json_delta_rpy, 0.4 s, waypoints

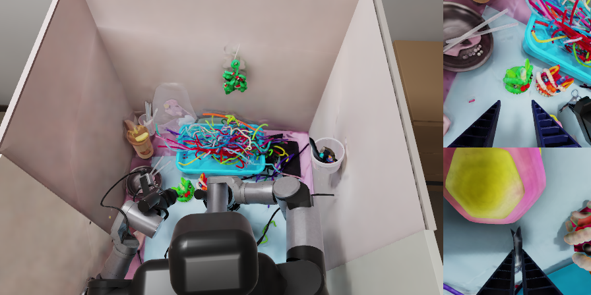R 397 -94 13, 21 -16 -97, 75 66 5, 11. L 380 139 148, 56 -16 -81, 24 -91 35, 45. Camera -20 -38 1319, 44 -2 -90, -7 -100 -1

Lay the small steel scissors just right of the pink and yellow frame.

{"right": {"position": {"x": 0.1, "y": -0.3, "z": 12.3}, "grip": 0.00}, "left": {"position": {"x": 0.1, "y": 0.0, "z": 0.2}}}
